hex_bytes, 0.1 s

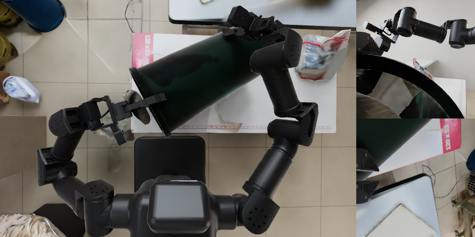R 250 749 385, -30 86 42, 35 -30 89, 17. L -21 664 74, 93 13 34, -13 99 -4, 26. Camera 1754, 6 100 0, 100 -6 0

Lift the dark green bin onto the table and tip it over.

7A97D87CB800800800D8E806803801800800800FFF
